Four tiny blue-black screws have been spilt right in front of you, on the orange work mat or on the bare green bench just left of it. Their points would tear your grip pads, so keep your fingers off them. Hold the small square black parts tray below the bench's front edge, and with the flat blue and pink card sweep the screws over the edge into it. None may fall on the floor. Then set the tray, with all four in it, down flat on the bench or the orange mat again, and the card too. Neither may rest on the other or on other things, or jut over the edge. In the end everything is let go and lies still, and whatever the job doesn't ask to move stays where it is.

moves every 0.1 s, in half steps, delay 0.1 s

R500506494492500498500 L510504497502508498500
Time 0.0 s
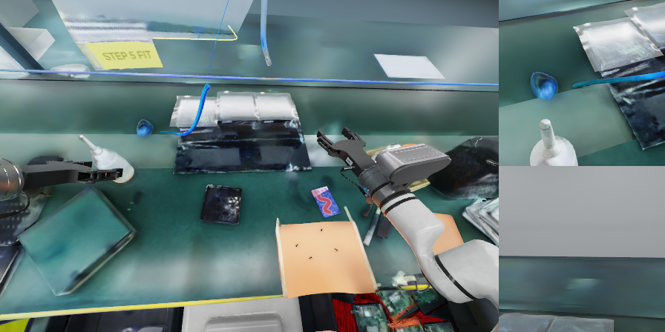C561 R559590328479526594598502522066e582549199 L427592297515582555598496478066e438553215

R503512488484500495500 L523508491502516498500
R507514484480498491500 L523512489502518496500
R513516485480498491500 L525512489502520496500e468490468
R511514487480498491500 L523510489502518498500e462488464
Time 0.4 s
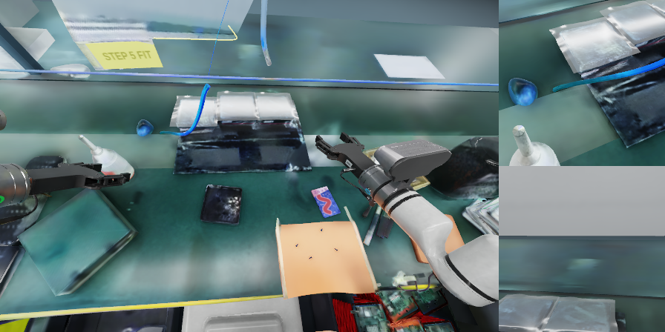C561 R558592325479537590598502522066e595545203 L432594296524581554594495466066e437553213

R509512488484498493500 L511508489502516500500
R507510488484498493500 L513510489502516498500
R507514486482498493500 L521510489502518496500
R505512486480498495500 L525510489502518496500e475490483
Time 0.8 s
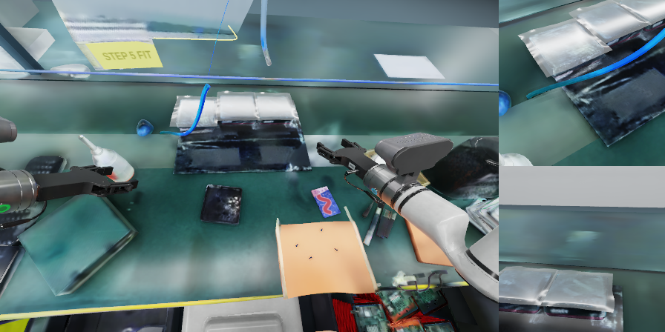C561 R559596322480551584597501523066e609538213 L437596293533579551588494452066e432551208

R505512488484500495500 L521508491502516498500e473488481
R503510488484498493500 L515510489502516498500
R503514486480498495500 L519510491502518498500
R505512488480498495500 L523510491502518496500
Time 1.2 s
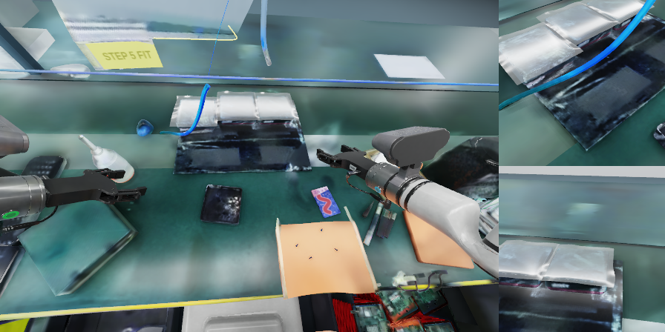C561 R560599319482561577597500523066e614533221 L441598292540578548581493442066e429549206

R505510488484498493500 L520508493502516498500
R503510486484498493500 L521508491502516498500e480490495
R501512484482498495500 L524508491504520496500e478490497
R503512486480498495500 L519510489502518498500
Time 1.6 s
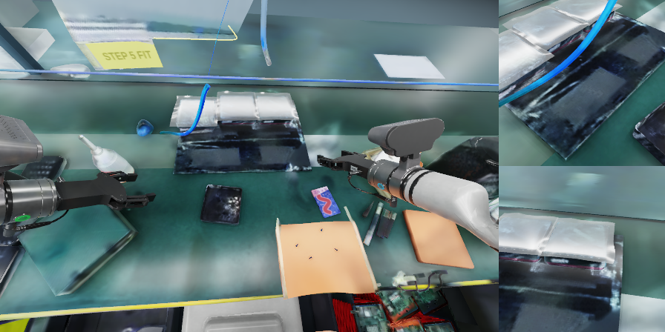C561 R561601316484571568597500524066e617527231 L447600290548576544573493432066e426549206

R503510488484498495500 L518508493502514498500
R503510488484498495500 L522506493502518496500
R501514484480498495500 L525508489502520496500
R503514486480500493500 L526508491502520498500
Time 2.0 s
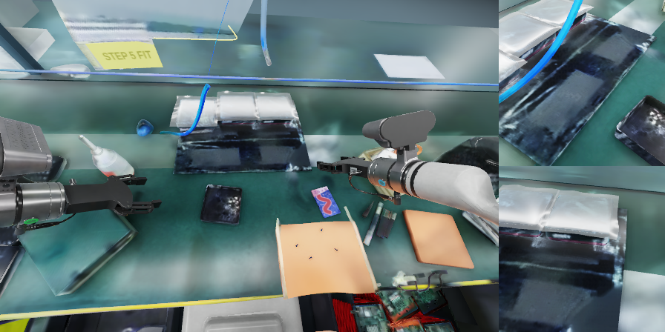C561 R561604313485580558597500525066e618522239 L451602288555574539563493423066e424548207

R505512488484500493500 L523508491502516498500
R503512488484498495500 L521508491502518498500
R505514486482498495500 L523510489502520496500
R505512484480498493500 L526508491502520496500
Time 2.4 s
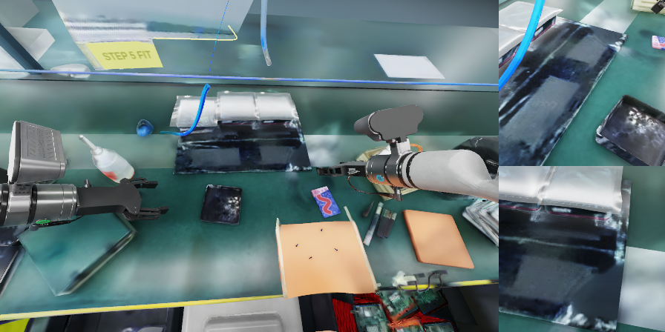C561 R562607310488587547597500525066e617518247 L456604286561572532552494415066e423547210

R505510486482500495500 L522506493502516498500
R503510488484500495500 L522506493502516498500
R505514486482498495500 L523508489502520496500
R503514484480498495500 L527508489502520496500
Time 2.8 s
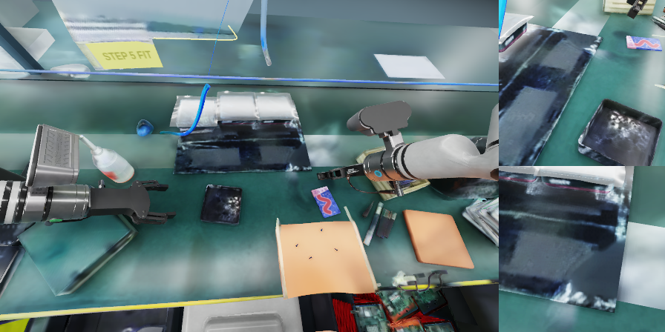C561 R563610306491594533596499527066e614515255 L461606283567570524538494408066e423547214

R503512488482500495500 L522508493502516498500
R501512486484500495500 L522508493502518498500
R499514482482500495500 L524508491502520496500
R499514482480498495500 L526508491504520496500
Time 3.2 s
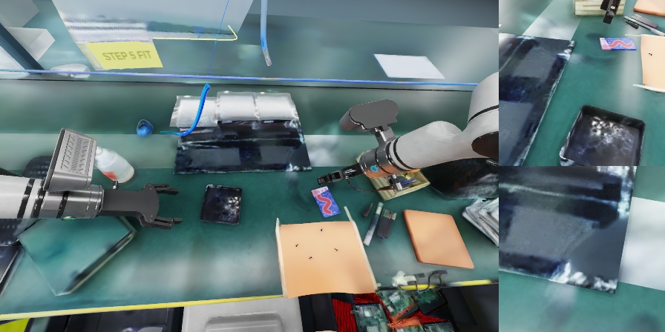C561 R564612304495597523596499527066e611513259 L466608282571569517527495404066e422547218

R499512486482498495500 L523506491502516498500
R499512484482500495500 L523506491502516498500
R499514482480500495500 L524508491502520496500
R499514482480498497500 L526508491502520496500
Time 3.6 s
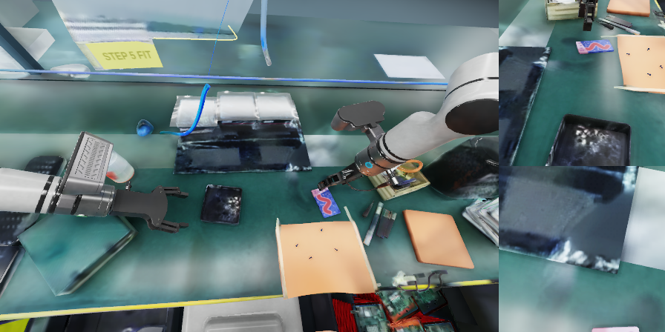C561 R564615301499600510596499528066e606513264 L470609280574567509515497401066e422546223

R497512484482498497500 L524506493502518498500
R497510486486500497500 L520508493502514498500
R495508488488500497500 L520508495502512498500
R499508488490500497500 L518508495500510498500
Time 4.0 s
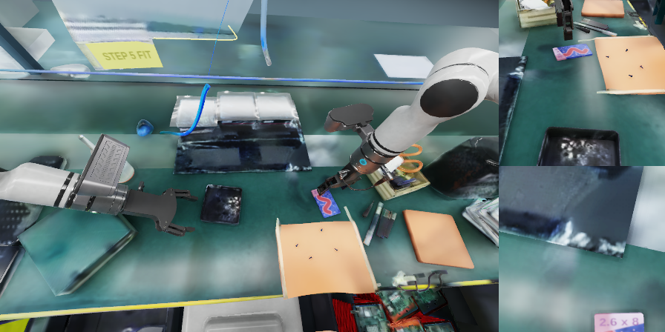C561 R565617298501600498596500528066e601514268 L474611278575566501503499400066e423546228

R499506490490498497500 L516508497500508498500
R499506490490498497500 L514508497502508498500
R496506492492500498500 L514506499502508498500
R498506492494500498500 L512506499
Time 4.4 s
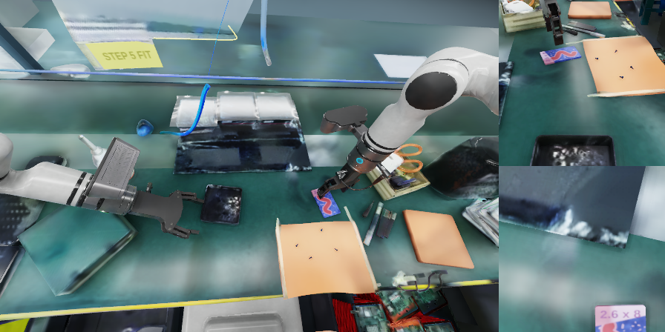C561 R565619297503600492596499529066e597515270 L477613277576565497496499400066e424545231

R498506492494500500500 L510504499500506500500
R498504492494500500500 L510506497500506500500
R498502496 L508504500
R496502498496498500500 L506504500
